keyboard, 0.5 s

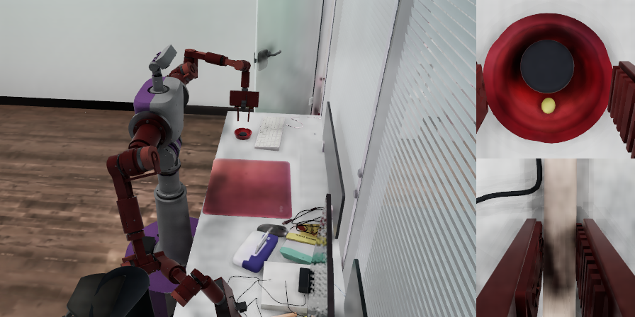R 10 1247 847, 42 90 9, 22 0 -98, 13. L 29 1154 2082, -5 92 -38, -99 -1 11, 49. Camera 1264, 0 56 83, 100 0 0

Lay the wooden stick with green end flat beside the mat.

R> a2 r21 w4 x11 L> x1
